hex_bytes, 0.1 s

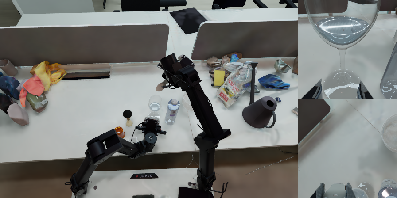R 118 636 545, 6 73 68, 77 40 -49, 21. L 34 909 451, 18 18 97, 98 1 -19, 36. Camera 983, 1 84 55, 100 -1 0

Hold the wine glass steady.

74776375282288B651E977FC7FC801804800809971
